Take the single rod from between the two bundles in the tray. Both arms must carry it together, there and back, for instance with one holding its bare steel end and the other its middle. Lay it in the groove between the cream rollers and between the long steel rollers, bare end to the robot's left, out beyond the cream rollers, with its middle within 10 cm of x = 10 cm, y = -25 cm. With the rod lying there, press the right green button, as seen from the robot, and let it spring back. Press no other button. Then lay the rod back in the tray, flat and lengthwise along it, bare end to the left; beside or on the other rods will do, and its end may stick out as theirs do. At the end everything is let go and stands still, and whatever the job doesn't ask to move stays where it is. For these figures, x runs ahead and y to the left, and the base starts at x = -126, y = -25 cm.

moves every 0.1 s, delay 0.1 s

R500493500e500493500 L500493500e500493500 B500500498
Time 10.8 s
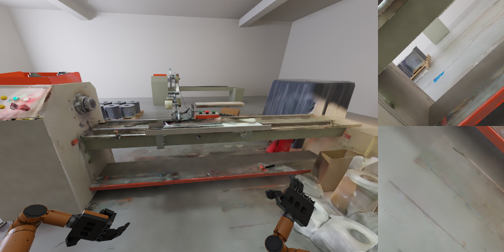C522 R636669393489571570401498487150e633638285 L377696375471537588596505529151e363642280 E500523

R500486500e500486500 L500486500e500486500
R500483500e500483500 L500482500e500483500
R500483500e500483500 L500482500e500483500
R500482500e500482500 L500483500e500482500
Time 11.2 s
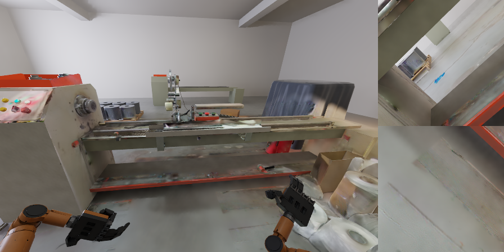C522 R636669393489571570401498487150e633639285 L377695375472537588596505529151e363643280 E500523

R500482500e500482500 L500483500e500482500
R500482500e500482500 L500482500e500482500
R500483500e500482500 L500482500e500482500
R500483500e500482500 L500482500e500482500
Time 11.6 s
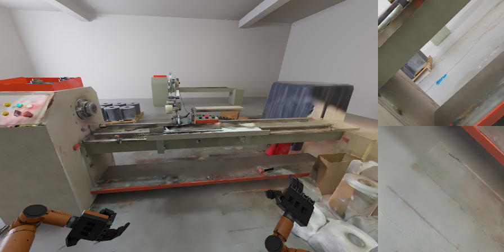C522 R636669393490571570401498487150e633639285 L377696375471537588596505529151e363643280 E500523

R500482500e500483499 L500482500e500483500
R500482500e501483499 L500483500e500483500
R501483500e501482500 L500483500e500482500
R500482500e500482500 L500482500e500482500
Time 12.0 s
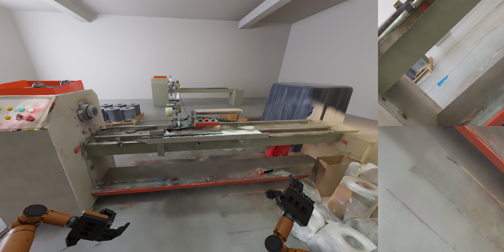C522 R636669393489571570401498487150e632639285 L377696375471537588596505529151e363643280 E500523

R500482500e500482500 L500482500e500482500
R500483500e500482500 L500482500e500482500
R500482500e500482500 L500482500e500482500
R500482500e501483499 L500483500e500483500
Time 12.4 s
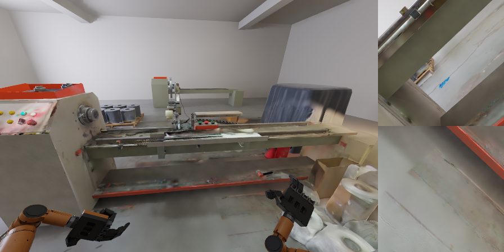C522 R636669393489571570401498487150e633639285 L377696375471537588596505529151e363643280 E500523

R500482500e500483499 L500483500e500483500
R500483499e500482500 L500482500e500482500
R500483499e500482500 L500482500e500482500
R500482500e500482500 L500482500e500482500
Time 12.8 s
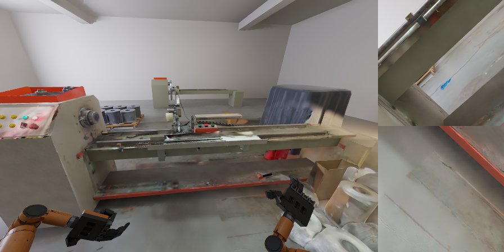C522 R636669393489571570401498487150e633639285 L377696375471537588596505529151e363643280 E500523

R501482500e500482500 L500482500e500482500
R500482500e500483500 L500483500e500483500
R500483500e500483500 L500483500e500483500
R500483500e500482500 L500482500e500482500
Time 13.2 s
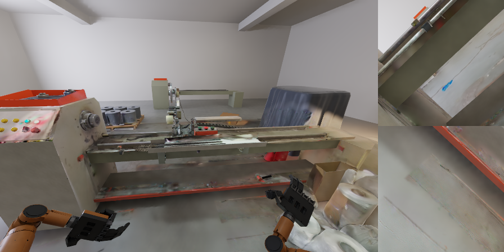C522 R636669393489571570401498487150e633639285 L377696375471537588596505529151e363643280 E500523

R500482500e500482500 L500482500e500482500
R500482500e500482500 L500482500e500482500
R500483500e500483500 L500483500e500483500
R500483500e500483500 L500483500e500483500
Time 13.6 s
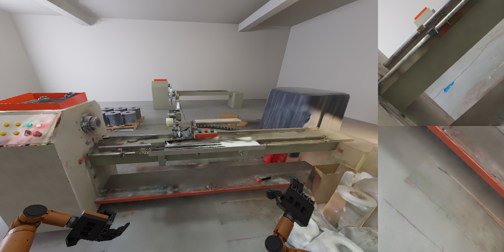C522 R636669393490571570401498487150e633639285 L377696375471537588596505529151e363643280 E500523

R500482500e500482500 L500482500e500482500
R500482500e500482500 L500482500e500482500
R500482500e500482500 L500482500e500482500
R500482500e500483500 L500482500e500483500
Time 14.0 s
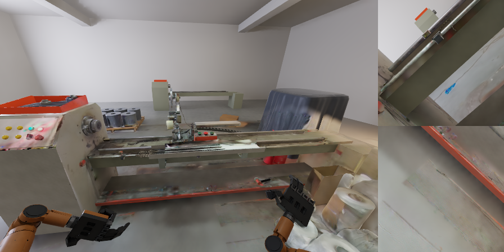C522 R636669393489571570401498487150e633639285 L377696375471537588596505529151e363643280 E500523

R500482500e500483500 L500483500e500483500
R501483500e500482500 L500483500e500482500
R501483500e500482500 L500482500e500482500
R500482500e500483500 L500482500e500483500
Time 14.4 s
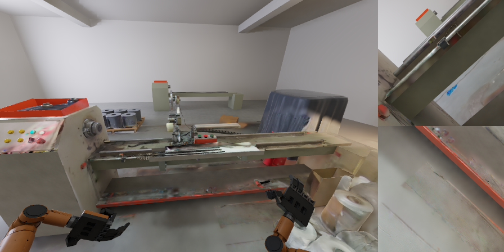C522 R636669393489571570401498487150e633639285 L377696375471537588596505529151e363643280 E500523

R500482500e500483500 L500482500e500483500
R500483500e500482500 L500482500e500482500
R500483500e500482500 L500483500e500482500
R500482500e500482500 L500483500e500482500
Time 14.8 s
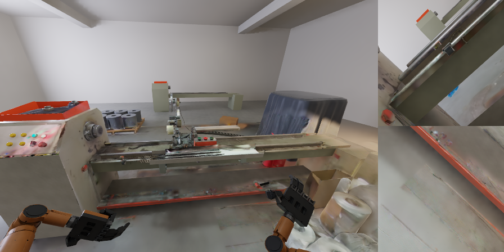C522 R636669393489571570401498487150e633639285 L377696375471537588596505529151e363643280 E500523

R500482500e500482500 L500482500e500482500
R500482500e500482500 L500482500e500482500
R500482500e500483500 L500482500e500483500
R500483500e500483500 L500482500e500483500
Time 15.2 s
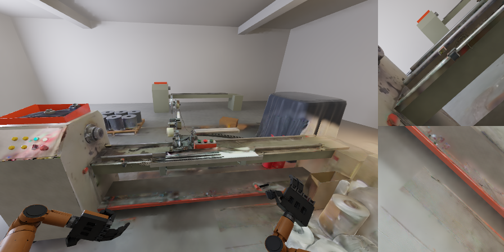C522 R636669393489571570401498487150e633639285 L377696375472537588596505529151e363643280 E500523

R500483500e500482500 L500483500e500482500
R500482500e500482500 L500483500e500482500
R500482500e500482500 L500482500e500482500
R500483500e500483500 L500482500e500483500
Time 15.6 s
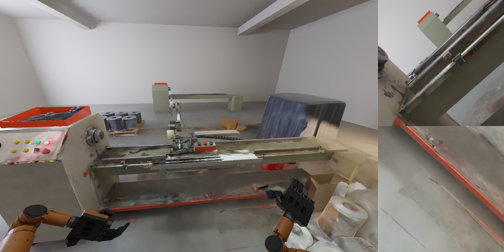C522 R636669393489571570401498487150e633639285 L377696375471537588596505529151e363643280 E500523

R500483500e500483500 L500482500e500483500
R500482500e500482500 L500483500e500482500
R500482500e500482500 L500482500e500482500
R500487500e500487500 L500486500e500487500
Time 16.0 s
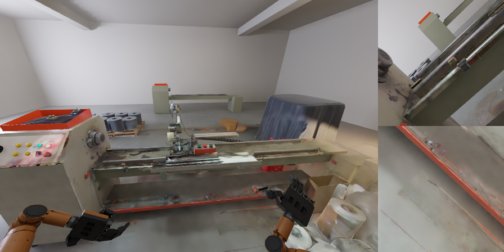C522 R636669393489571570401498487150e633640285 L377696375472537588596505529151e363644280 E500523

R500494500e500494500 L500494500e500494500
Re499497500 Le500497500
Re499497500 Le500497500
Re499497500 Le500497500
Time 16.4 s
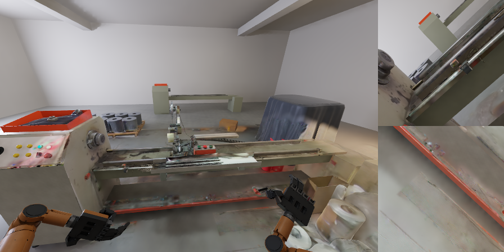C522 R636668393489571570401498487150e633639285 L377695375472537588596505529151e363643280 E500523

Re498497500 Le501497500
hold
hold
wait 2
E500637
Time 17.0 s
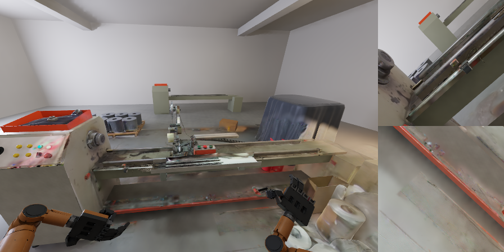C522 R636668393490571570401498487150e633639285 L377695375471537588596505529151e363643280 E500529

E500637
E500593
E500527
hold
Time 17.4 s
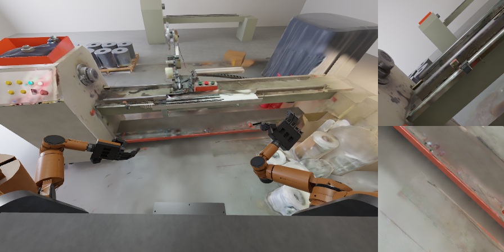C549 R636661388490571570401498487150e633632280 L377688372472537588596505528151e363636277 E500550

hold
Le500500500
L502501502e500500500
L504502505500498501500e501500500
L506503507500497501500e502500499
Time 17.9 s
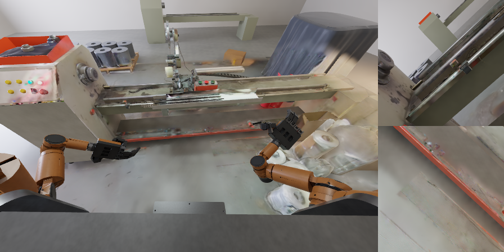C549 R636661388490571570401498487150e633632280 L378689373470537588595506530151e363636277 E500550

L509505509500497501500e501500500
L511505511500496501500e501499500
L513505511500495501500e502500500
L515505513500495501500e503499500
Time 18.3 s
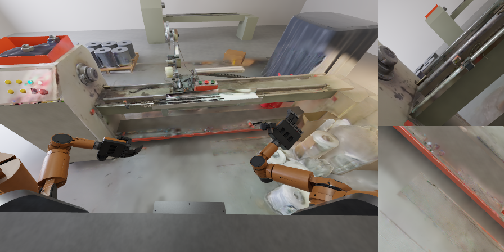C549 R636661388490571570401498487150e633632280 L382691377464537586593508536151e364636276 E500550

L519505513500494501500e503499500
L522504513501493500500e502499499
L524503513501493499500e502499499
L526502512501493499500e503499500
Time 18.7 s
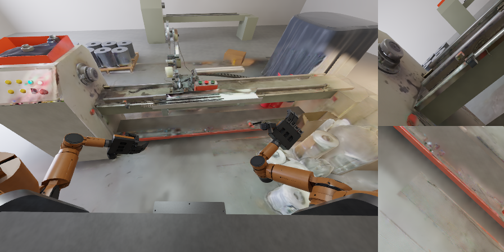C549 R636661388490571570401498487150e633632280 L391693383454536581588507547151e365636276 E500550

L530500510501492498500e502499499
L532499508501491496500e502499498
L534497507502492496500e502499498
L536496504502491495500e501498498
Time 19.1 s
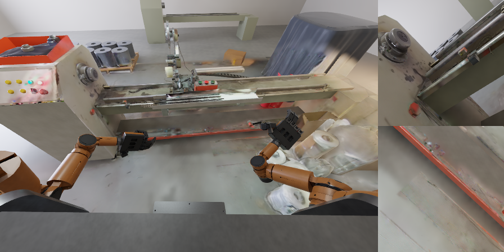C549 R636661388490571570401498487150e633632280 L405693387445537575581502559151e366636275 E500550

L538494500501491493500e501498498
L539493496501491492500e501498498
L540492494501490490500e500498498
L540491490500491489500e499498499
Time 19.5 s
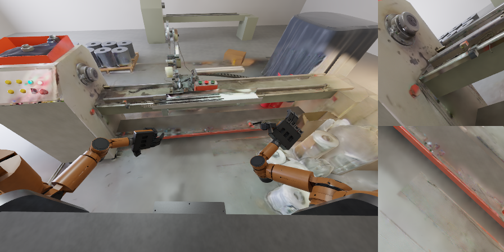C549 R636661388490571570401498487150e633632280 L419690387439543567571493570151e366635274 E500550

L539489486500491489500e499498499
L539489483500491487500e498498499
L538488480500492486500e498498499
L536488476498491486500e498498500
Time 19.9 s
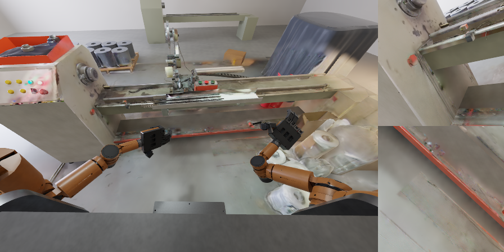C549 R636661388490571570401498487150e633632280 L438685379440557556555479581151e365634274 E500550

L535487474497491485500e498497500
L532485473498492485500e497497500
L529486470498493484500e496497500
L527484469498492484500e495496503
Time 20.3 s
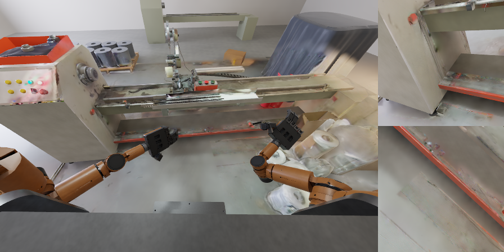C549 R636661388490571570401498487150e633632280 L450680369447571547540472588151e365634273 E500550

L525490465494493484500e497497502
L521488467495494484500e496497501
L517488468496495485500e495497501
L514487469496494485500e496497502
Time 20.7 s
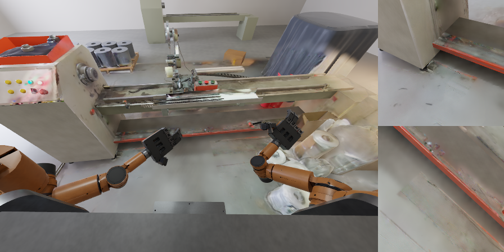C549 R636661388490571570401498487150e633632280 L460674353464587534520471594151e362632274 E500550

L511488470496495486500e496498502
L509489472496496488500e496498502
L506489474496496488500e497498503
L505490476496496489500e497498503
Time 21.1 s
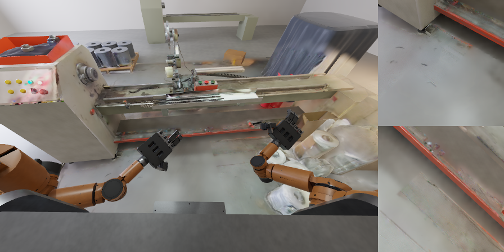C549 R636661388490571570401498487150e633632280 L464669341481595526506475597151e361631275 E500550

L503491478496496490500e498498502
L502492481496497491500e497498502
L500493484497498493500e497498502
L500495487498498494500e497499502
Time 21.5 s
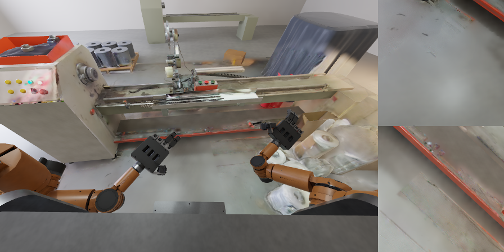C549 R636661388490571570401498487150e633632280 L465665333493598520498480598151e360631276 E500550

L499496490498498495500e498499501
L500497492498499496500e498499501
L500498496e499499501
Le500500500
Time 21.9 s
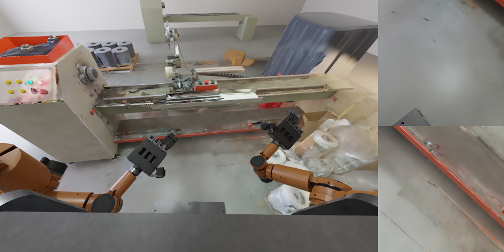C549 R636661388490571570401498487150e633632280 L464664330498598517495483598151e359631276 E500550

hold
hold
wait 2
R498499498499498499460 L500500500500500500460
R497499495498495498460 L500500500500500500460
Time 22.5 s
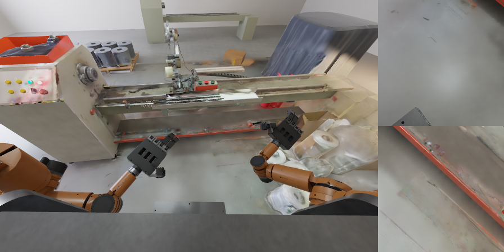C549 R636661388489572569401499486112e636632279 L464664330498598517495483598113e359631276 E500550

R493498490497489495486 L500500500500500500460
R490497485496485493488 L500500500500500500460
R488496480494481491500 L500500500500500500460
R485495477493477489500 L500500500500500500460
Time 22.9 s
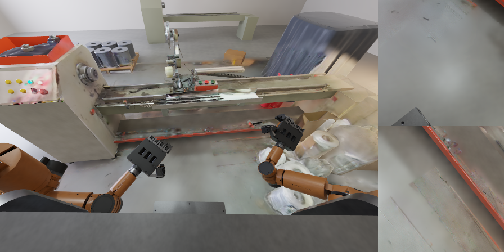C549 R631660382482578561407507464099e649629271 L464664330498598517495483598033e359631276 E500550

R485495475492476488500
R486496476492476488500
R485495476493475489500
R485495476492475488500
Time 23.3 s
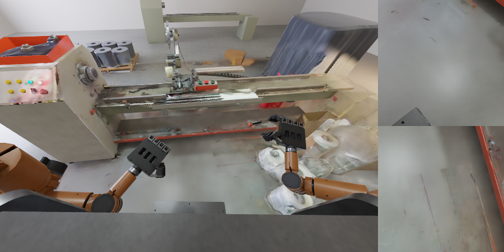C549 R623658372477587543429515431099e672618265 L464664330498598517495483598031e359631276 E500550

R485495476492476488500
R485495476493476488500
R486495477493476488500 Le501499506
R485495477492475488500 Le501499507
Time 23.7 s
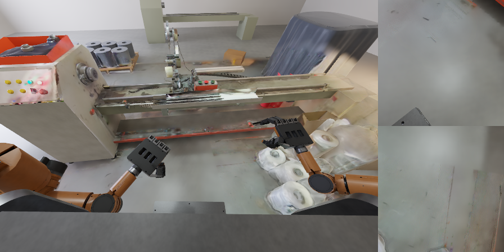C549 R616657363479594526458515411099e688601267 L464664330498598517495483598031e359631277 E500550

R486494478493476488500
R486494478494477488500
R487495481494479489500
R489495485495482491500
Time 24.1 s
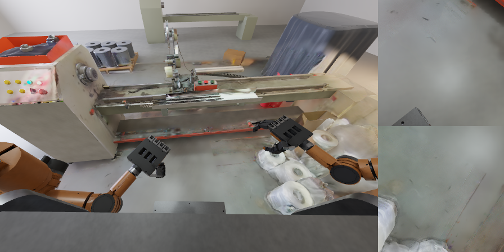C549 R608655351491599506499506400098e698580276 L464664330498598517495483598031e359630278 E500550

R491496488496485493500
R493496491497488494500
R496497494498492496500
R498498497500496498500
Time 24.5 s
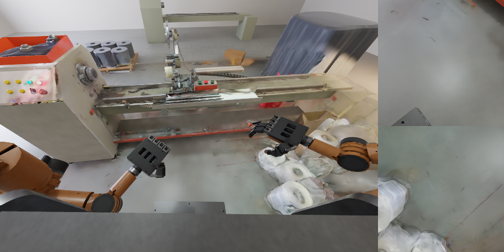C549 R605653347499600500517500401098e700570282 L464664329498598517495483598031e359630278 E500550

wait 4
B505502500
B509504500
B514505500
B518507500
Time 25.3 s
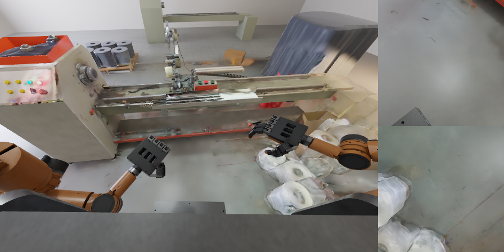C549 R605653346500600500519500402098e700569283 L464664329498598517495483598031e359630278 E500550

B520508500
B520508500
B521508499
B520508499
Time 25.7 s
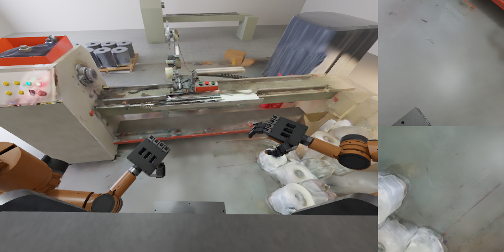C549 R605653346500600500519500402098e700569282 L464664329498598517495483598031e359630278 E500550

B520509500
B521509500
B521509500
B521509500
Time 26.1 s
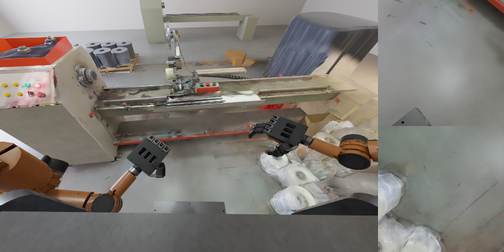C549 R605653346500600500519500402098e700569282 L464664329498598517495483598031e359630278 E500550

B521508500
B520508500
B520508499
B520508499
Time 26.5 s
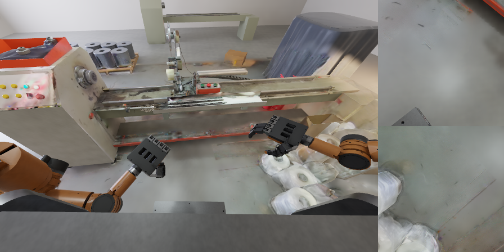C549 R605653346500600500519500402098e700569282 L464664329498598517495483598031e359630278 E500550

B521509500
B521509500
B521509500
B521509499
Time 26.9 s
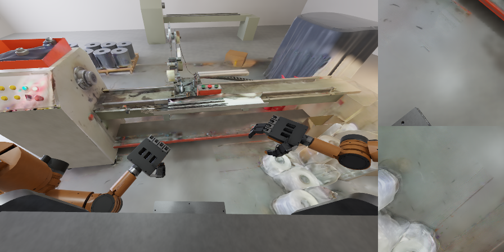C549 R605653346500600500519500402098e700569282 L464664329498598517495483598031e359630278 E500550

B521508499
B520508500
B520508500
B520508500
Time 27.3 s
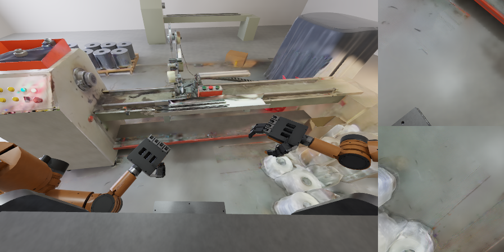C549 R605653346500600500519500402098e700569282 L464664329498598517495483598031e359630278 E500550

B520509500
B521509499
B521509499
B521509500
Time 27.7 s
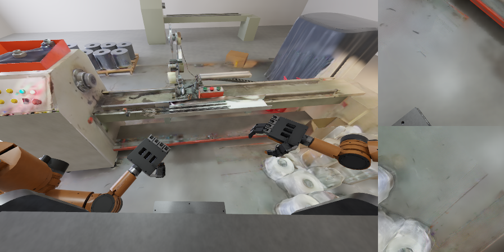C549 R605653346500600500519500402098e700569282 L464664329498598517495483598031e359630278 E500550

B521508499
B520508499
B520508500
B520508499
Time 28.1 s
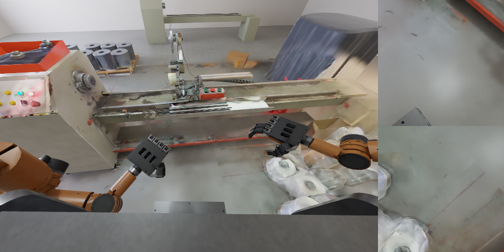C549 R605653346500600500519500402098e700569282 L464664329498598517495483598031e359630278 E500550

B521509499
B521509499
B521509499
B521509500
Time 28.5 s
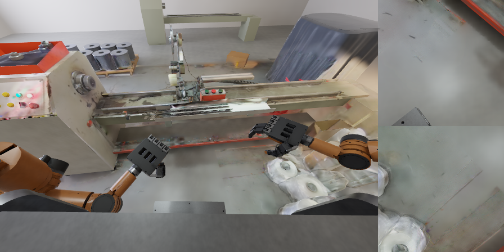C549 R605653346500600500519500402098e700569282 L464664329498598517495483598031e359630278 E500550

B521508500
B520508499
B520508500
B520508500
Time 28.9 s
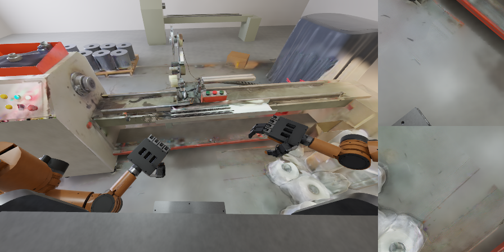C549 R605653346500600500519500402098e700569282 L464664329498598517495483598031e359630278 E500550

B520509499
B521509499
B521509499
B521509499
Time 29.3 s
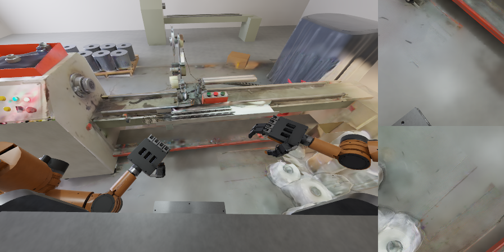C549 R605653346500600500519500402098e700569282 L464664329498598517495483598031e359630278 E500550

B521508500
B521508500
B521508499
B520508499
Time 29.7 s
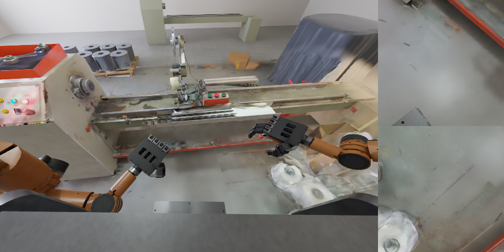C549 R605653346500600500519500402098e700569282 L464664330498598517495483598031e359630278 E500550

B520509499
B520509500
B520509500
B521509500
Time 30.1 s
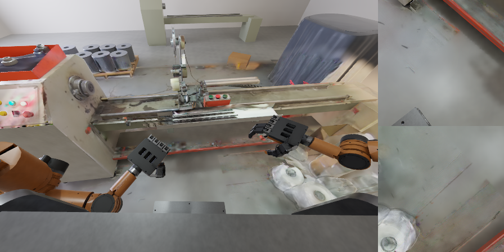C549 R605653346500600500519500402098e700569282 L464664329498598517495483598031e359630278 E500550

B521508499
B521508499
B521508499
B521508499
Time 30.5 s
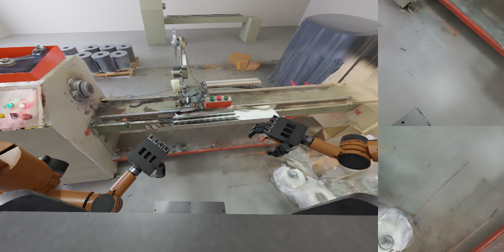C549 R605653346500600500519500402098e700569282 L464664330498598517495483598031e359630278 E500550

B520509500
B520509500
B520509499
B520509499
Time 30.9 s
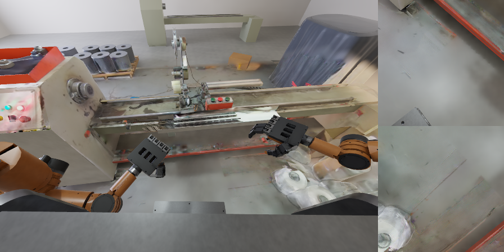C549 R605653346500600500519500402098e700569282 L464664329498598517495483598031e359630278 E500550

B521508500
B521508500
B521508499
B521508499
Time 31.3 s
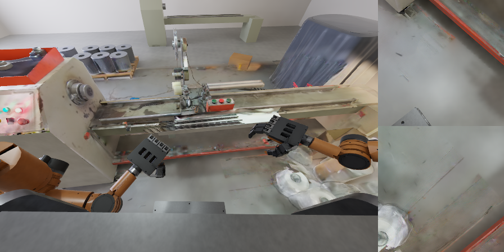C549 R605653346500600500519500402098e700569282 L464664329498598517495483598031e359630278 E500550

B521509500
B520509500
B520509499
B520509499
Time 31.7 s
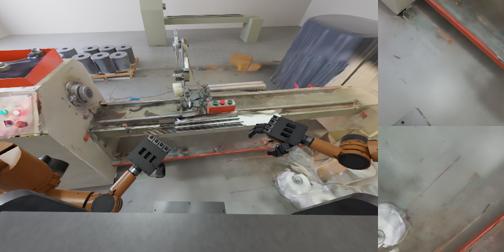C549 R605653346500600500519500402098e700569282 L464664330498598517495483598031e359630278 E500550

B521508499
B521508499
B521508500
B521508500
